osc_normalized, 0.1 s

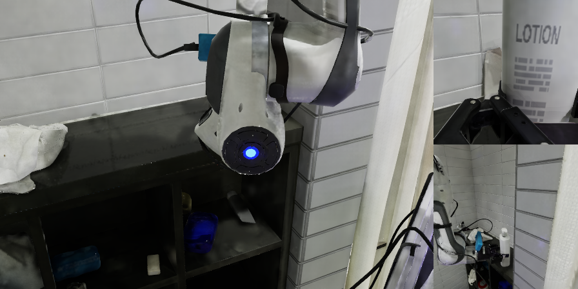R 428 -314 411, 46 -88 -11, -89 -46 -1, 64. Camera 73 412 738, 43 -75 -51, -87 -50 0

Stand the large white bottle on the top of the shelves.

[0.025, -0.024, -0.025, 0.000, 0.000, 0.000, 0.48]
